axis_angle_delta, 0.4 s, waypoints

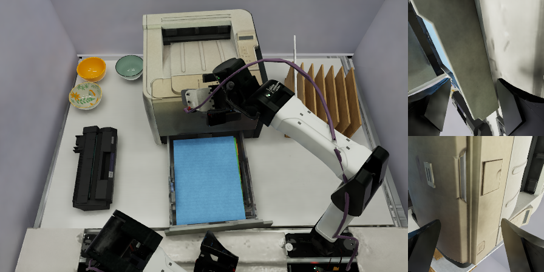R 358 -15 275, 62 39 -68, 72 8 69, 80. L -8 27 61, 77 -29 -57, -53 19 -82, 61. Camera -167 46 958, 50 0 -87, 0 -100 0

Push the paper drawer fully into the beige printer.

right position: 0.0 0.0 0.0; gripper: 8.2
left position: 0.8 -0.4 -0.7; rotation: -0.18 -0.90 -0.39 2.7; gripper: 2.2
